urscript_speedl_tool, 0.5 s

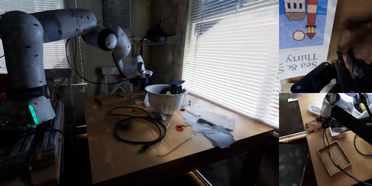R 74 368 1223, 30 94 18, -46 -2 89, 15. Camera 387, 0 28 96, 100 -1 0

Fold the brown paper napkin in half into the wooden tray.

speedl(in_tool([-0.011, 0.006, -0.048, 0.00, 0.00, 0.00]), a=5)
rq_move(255)
